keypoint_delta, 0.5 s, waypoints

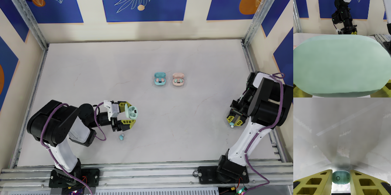R 384 944 416, -28 90 -34, 84 6 -53, 20. L -72 827 404, 98 1 18, 18 -1 -98, 58. Camera 959, -1 86 51, 100 2 0

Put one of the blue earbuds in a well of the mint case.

R338387454470491570462513585 L500500500498500509501500491
